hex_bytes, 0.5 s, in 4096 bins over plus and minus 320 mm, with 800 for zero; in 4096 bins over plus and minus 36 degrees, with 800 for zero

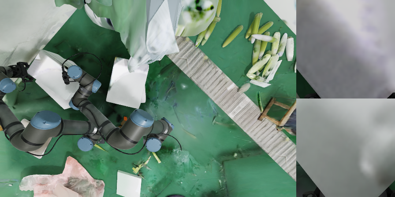R -508 1162 36, -32 94 -8, -21 1 98, 75. L -853 1164 78, 25 97 5, 21 0 -98, 75. Camera 1565, 0 99 -10, 100 0 0

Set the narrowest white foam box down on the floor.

8118017D280080080046080D8047D2800800800460
